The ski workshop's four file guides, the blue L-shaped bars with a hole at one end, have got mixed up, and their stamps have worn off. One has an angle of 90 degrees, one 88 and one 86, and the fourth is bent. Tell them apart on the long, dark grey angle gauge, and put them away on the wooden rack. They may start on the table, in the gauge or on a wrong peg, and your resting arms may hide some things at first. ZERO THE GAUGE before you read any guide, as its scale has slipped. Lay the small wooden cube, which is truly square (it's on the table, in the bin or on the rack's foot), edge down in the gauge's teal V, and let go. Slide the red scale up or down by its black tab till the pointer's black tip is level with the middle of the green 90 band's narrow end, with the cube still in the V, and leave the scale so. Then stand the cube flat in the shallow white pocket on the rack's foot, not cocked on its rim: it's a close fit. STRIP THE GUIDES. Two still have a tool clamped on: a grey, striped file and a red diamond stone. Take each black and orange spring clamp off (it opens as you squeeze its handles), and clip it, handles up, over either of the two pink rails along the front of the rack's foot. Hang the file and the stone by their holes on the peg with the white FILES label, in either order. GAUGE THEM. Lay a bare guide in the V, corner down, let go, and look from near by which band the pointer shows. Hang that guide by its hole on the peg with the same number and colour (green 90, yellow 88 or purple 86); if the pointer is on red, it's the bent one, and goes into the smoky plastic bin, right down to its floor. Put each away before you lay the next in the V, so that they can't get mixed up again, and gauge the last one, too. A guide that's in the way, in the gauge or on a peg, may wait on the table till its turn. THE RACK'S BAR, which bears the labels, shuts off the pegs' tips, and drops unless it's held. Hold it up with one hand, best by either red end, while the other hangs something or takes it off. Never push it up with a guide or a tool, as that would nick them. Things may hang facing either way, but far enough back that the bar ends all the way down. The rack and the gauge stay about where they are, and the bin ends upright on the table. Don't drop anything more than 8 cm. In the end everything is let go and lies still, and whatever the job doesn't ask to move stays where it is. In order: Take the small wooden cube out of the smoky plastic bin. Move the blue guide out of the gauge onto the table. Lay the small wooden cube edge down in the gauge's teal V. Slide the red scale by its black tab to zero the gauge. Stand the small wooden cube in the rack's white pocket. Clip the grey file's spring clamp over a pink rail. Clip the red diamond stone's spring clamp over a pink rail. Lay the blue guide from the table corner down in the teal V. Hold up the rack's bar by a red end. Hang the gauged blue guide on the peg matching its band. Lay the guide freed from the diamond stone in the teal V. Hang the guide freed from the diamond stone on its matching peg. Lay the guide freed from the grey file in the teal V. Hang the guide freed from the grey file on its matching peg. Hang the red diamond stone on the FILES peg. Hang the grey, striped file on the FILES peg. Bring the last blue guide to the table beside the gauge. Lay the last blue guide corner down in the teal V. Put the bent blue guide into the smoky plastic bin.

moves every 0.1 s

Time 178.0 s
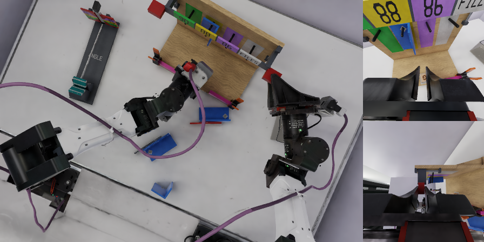C588 R556662282497499600500600501017 L518685293565525572573505432019

L493501427480533533500
L494523430478534538500
L497531437477535539500
L497530440477535539500
L497535444478535538511
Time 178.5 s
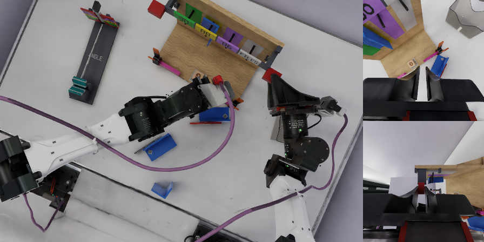C588 R556662282497499600500600501017 L522685274571561537540508409020

L492541445478534538511
L486540448480530535512
L484532453481527531506
L483520460485521525500
L484512466487517520500
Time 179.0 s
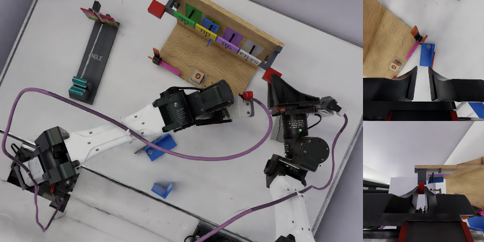C588 R556662282497499600500600501017 L525696263553585505510499400034

L482507473491512515500
L483503479493508510500
L485501484495505507500
L489499487496504505500
L492498488497503503500
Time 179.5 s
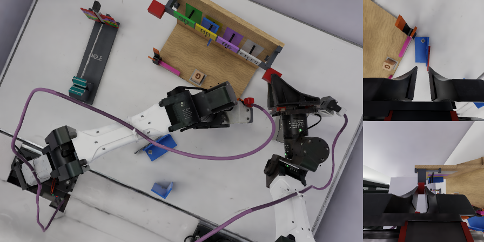C588 R556662282497499600500600501017 L522698260545589497504495400034

L493497489497503503500
L495497491497503502500
L497496493
L500496496
L501496499
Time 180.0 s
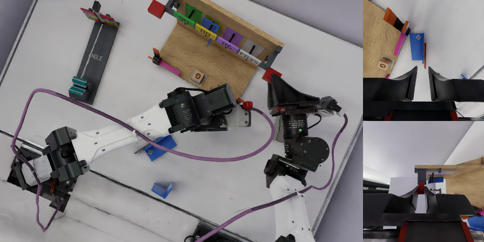C588 R556662282497499600500600501017 L520698257542590493501492400034

L502497500
L501498501
L501498501
L501499501
L501499501
L501499501
L501499501
L501499501
L501499501
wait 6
L501505499
L500512498
L499520497
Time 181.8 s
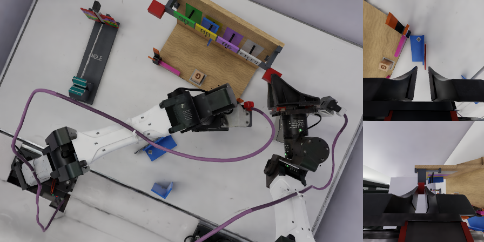C588 R556662282497499600500600501017 L521699257544590494501493400034

L497527496
L497524497
L500520499
L500513500
L499508500
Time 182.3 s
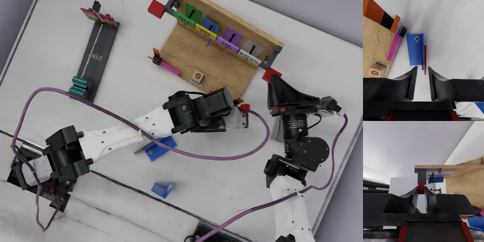C588 R556662282497499600500600501017 L521706256544590493500493400034

L498506499
L496506499
L495506498
L494507498
L494505498
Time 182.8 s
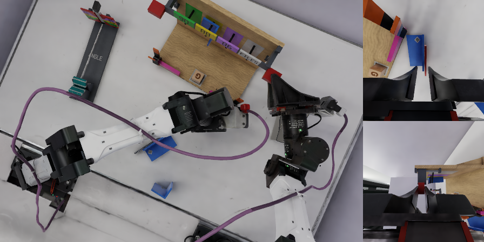C588 R556662282497499600500600501017 L521707256543590493500493400034

L496503499
hold
L500498500
L500498501
L500498501
L501497501
L501497500
L501497501
L501497500
L501497500
L501498500
L501498500
L501497500
L501497500
L501498500
L501498500
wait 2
L500499501501500500466
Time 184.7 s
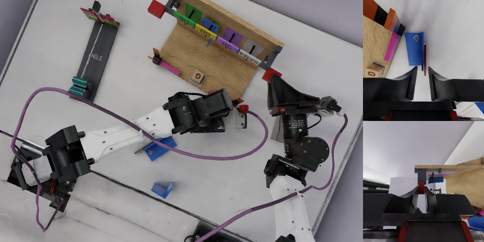C588 R556662282497499600500600501017 L520708256543590493501492400028

L500499501501500500466
L500499501501500500479
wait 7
L496494500
L492490500
L487482499
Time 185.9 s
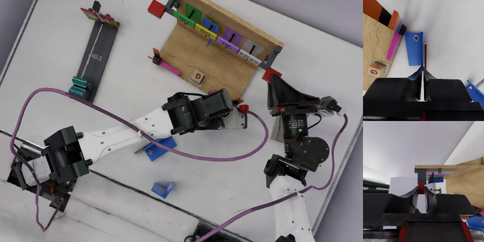C588 R556662282497499600500600501017 L520706256543590495501494400005

L481478499
L479474500
L478473500
L475480501
L471489503500502503496
